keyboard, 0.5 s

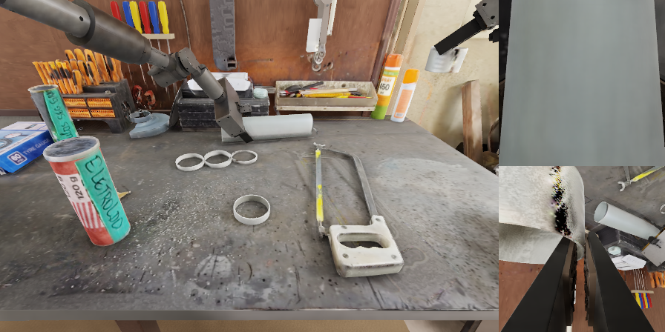R 427 49 580, -43 70 56, -79 1 -62, 4. L -10 305 723, 43 77 48, 14 47 -87, 75. Base. Head 0 32. Camera 342, 0 53 85, 100 0 0

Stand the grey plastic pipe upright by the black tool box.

R> x4 L> d1 r12 s6 x14
